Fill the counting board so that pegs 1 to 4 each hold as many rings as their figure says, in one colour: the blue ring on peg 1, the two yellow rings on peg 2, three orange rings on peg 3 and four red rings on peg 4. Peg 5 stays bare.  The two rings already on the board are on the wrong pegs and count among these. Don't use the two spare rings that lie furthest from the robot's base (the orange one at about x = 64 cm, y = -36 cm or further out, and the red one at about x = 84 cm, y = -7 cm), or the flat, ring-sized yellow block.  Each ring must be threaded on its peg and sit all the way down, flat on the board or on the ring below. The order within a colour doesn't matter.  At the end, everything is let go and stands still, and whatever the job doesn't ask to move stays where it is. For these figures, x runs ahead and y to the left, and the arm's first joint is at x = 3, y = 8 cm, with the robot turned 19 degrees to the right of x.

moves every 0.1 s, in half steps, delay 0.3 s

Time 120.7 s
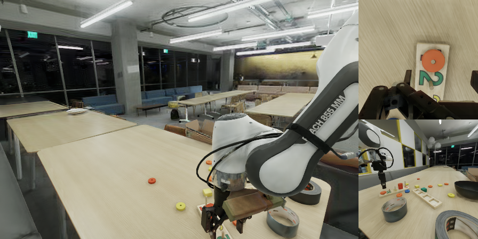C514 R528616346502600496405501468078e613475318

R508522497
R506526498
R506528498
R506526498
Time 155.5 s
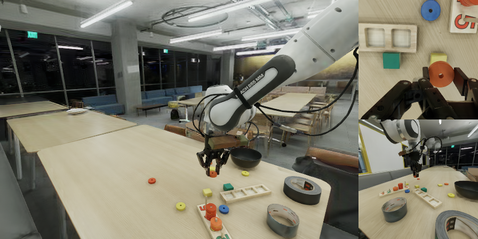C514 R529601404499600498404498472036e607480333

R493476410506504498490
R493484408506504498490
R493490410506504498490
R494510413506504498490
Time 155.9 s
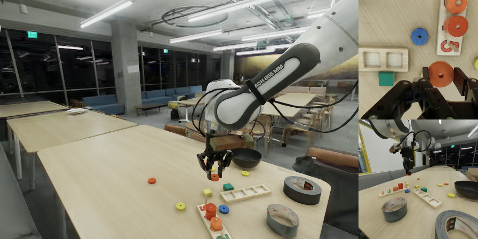C514 R528597390499600498404499472036e613476326

R493528420506504498490
R491540427506504498490
R487554447507504502490
R485560467508504504490
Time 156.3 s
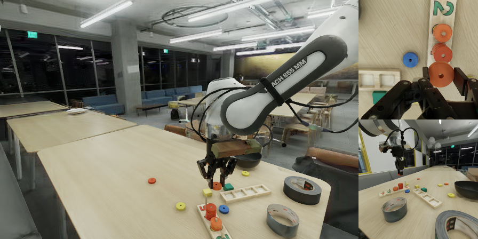C514 R527596375500600497404499472036e617475321

R484560484508504504490
R483556493507504502490
R478548497507504502490
R476540497507502502490
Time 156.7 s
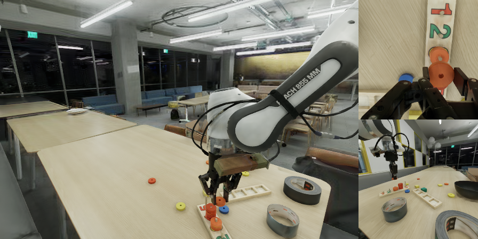C514 R528603365501600497404500472036e617475320

R475530502506502504490
R476526504506502504490
R477524506506504504490
R478526505506504504490
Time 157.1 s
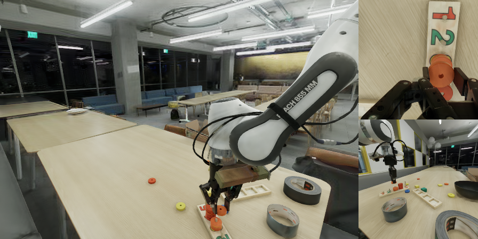C514 R528609364502600497404501472036e614475321

R479528507506502504490
R479530507505502503490
R479524507505502503490
R477518508505502503490
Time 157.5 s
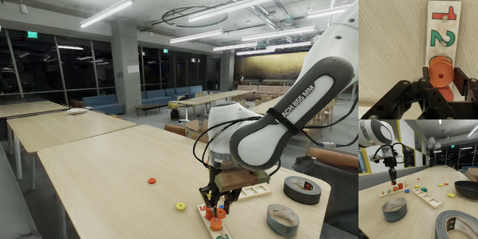C514 R528611363501600497404501472036e612476322

R477512508508502504490
R477508508508502504490
R477508508508502504490
R477508508506504504490
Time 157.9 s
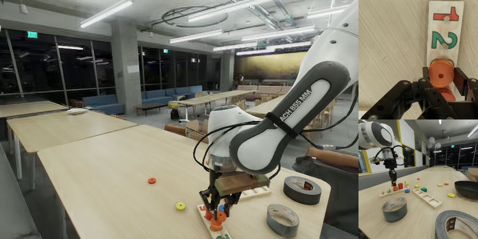C514 R528614363502600497404501472036e611476323

R480508504
R486506503
R492504503
R495500504
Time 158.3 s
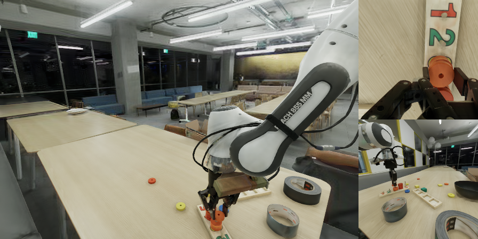C514 R526614364500600499404500473036e610476323

R495498504
R497496503
hold
hold
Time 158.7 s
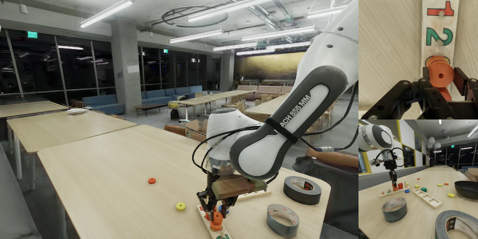C514 R526615364500600500404500474036e609477323

hold
hold
R503504501
R503510501
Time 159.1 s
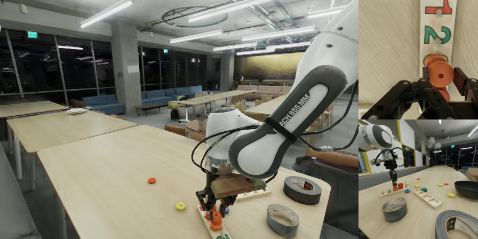C514 R525615364499600500403499474036e609477324

R503508501
R501506504
R501504504
R499500504
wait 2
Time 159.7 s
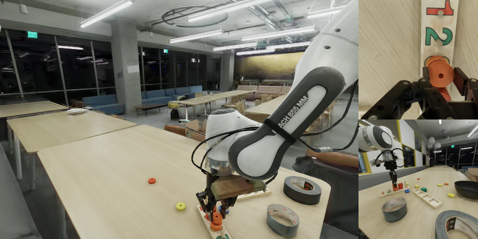C514 R525616364500600500403500474036e608477324

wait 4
R501502504
R499504504
R499508503
R501510502
R500510500
R500510500
R500514500
R500518500
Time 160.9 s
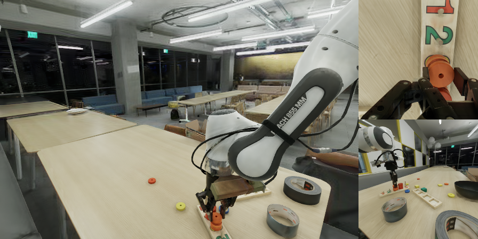C514 R525616365500600500403500474036e608477324

R500514500
R503516501
R500500500
hold
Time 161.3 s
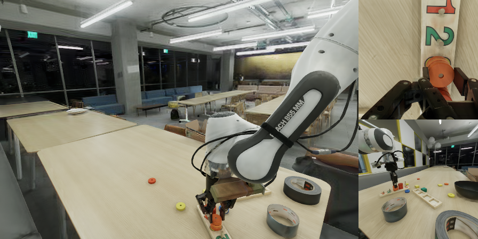C514 R525618365500600500403500474036e607478325

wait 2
R500500500500500500517
R500500500500500500517
R500500500500500500517
R500500500500500500510
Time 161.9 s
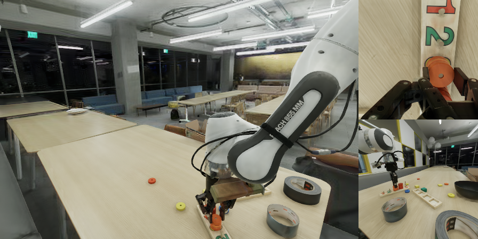C514 R525618365500600500403500474036e607478325

hold
hold
hold
hold
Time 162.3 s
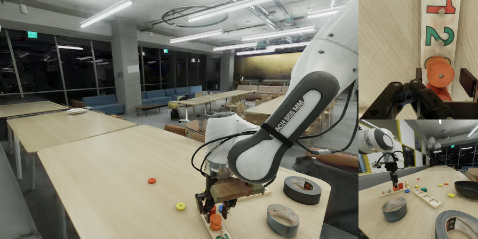C514 R525618365500600500403500474053e607478325

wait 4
R500478500
R500456500
R471432527500496500500
R445414550499492498500
R432424563499490496526
R429442566496488495526
R430468563496488495523
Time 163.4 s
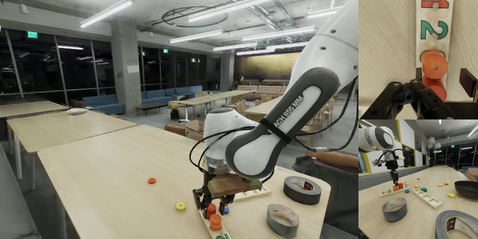C514 R521614367498600501403498474053e607478325

R446488547496488493514
R446512545496488493505
R444526546496488493500
R437534550496486493500
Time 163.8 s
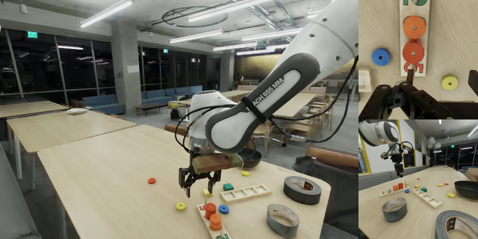C514 R511604377497600502404498471076e604479327

R450530540496488493500
R460548532496488493500
R470558523496488495500
R476564516496488495500
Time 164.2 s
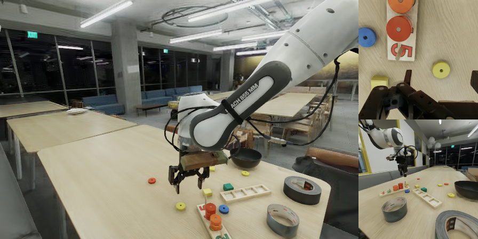C514 R504606383497600502405498468078e597483332

R477560514497490497500
R478544511497490499500
R484536508500492500500
R487528504500494500500
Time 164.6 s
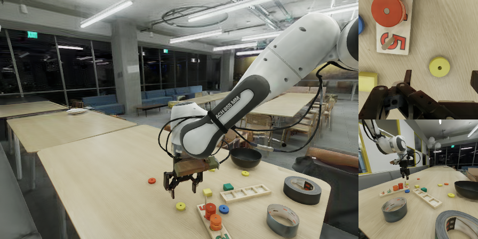C514 R499614388500600501406500465078e590488338

R490524501
R492520501
R494518500
R494518500
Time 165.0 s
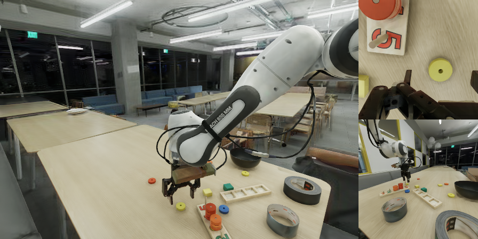C514 R497622389501600500407501463078e585493341

R494518500
R494516500
R494510500
R494504500
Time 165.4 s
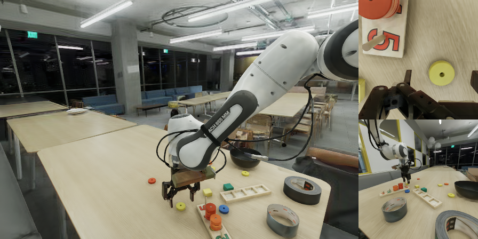C514 R497625389501600500407501463078e584494342

R494500500
R494498500
R495498497
R497498497
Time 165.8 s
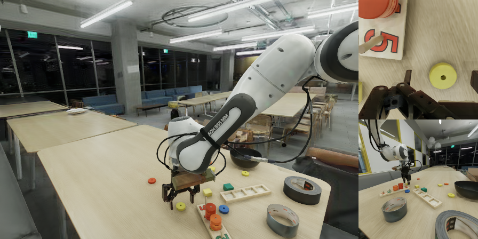C514 R497627389501600500407501463078e583495342

R497500497
hold
hold
hold
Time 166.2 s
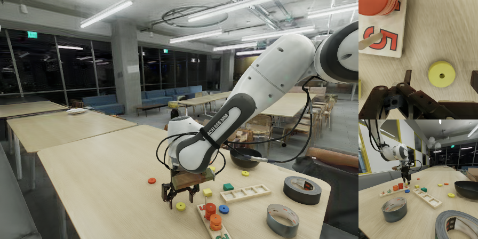C514 R497627389501600500408501462078e583495342

hold
hold
hold
R500500500499500503460
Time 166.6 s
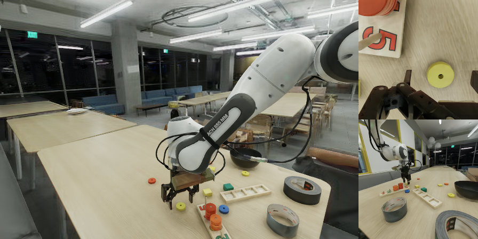C514 R496627389501600500408501461078e583495342

R499500498499500503460
R501500497498500501460
R503500497498500501460
R503500497498500501460
